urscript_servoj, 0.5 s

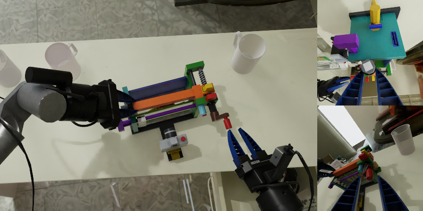R joints 14 -57 39 -119 99 23 73, 345 -164 159, 88 43 -20, 27 -80 -54, 35. L joints -39 58 -39 -93 99 53 -31, 420 104 152, 18 -68 -71, 98 22 4, 22. Camera 138 31 1125, 28 1 -96, 2 -100 0
servoj([0.2375, -0.9893, 0.6810, -2.0800, 1.7192, 0.4070, 1.2671]) # right
rq_move(167) # right
servoj([-0.6745, 1.0056, -0.6800, -1.6193, 1.7228, 0.9284, -0.5386]) # left
rq_move(201) # left

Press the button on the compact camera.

rq_move(165) # right
servoj([-0.6746, 1.0048, -0.6818, -1.6172, 1.7277, 0.9328, -0.5353]) # left
rq_move(150) # left
